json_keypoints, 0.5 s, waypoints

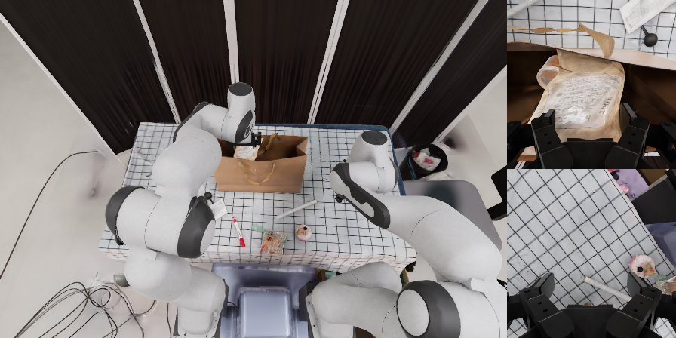R 359 -294 240, -6 -2 -100, -79 61 3, 85. L 529 103 281, 4 1 -100, -3 100 1, 68. Camera -95 27 1182, 50 3 -86, 4 -100 -1
{"right": {"points": [366.3, -291.4, 359.6, 400.9, -326.1, 238.2, 317.9, -262.0, 241.5]}, "left": {"points": [523.6, 101.3, 400.6, 527.9, 146.7, 281.2, 530.2, 59.0, 280.2]}}

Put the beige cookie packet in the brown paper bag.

{"right": {"points": [366.3, -291.2, 359.6, 401.0, -325.9, 238.2, 318.0, -261.7, 241.5]}, "left": {"points": [523.1, 102.1, 311.9, 530.5, 126.9, 192.3, 531.8, 79.2, 192.0]}}
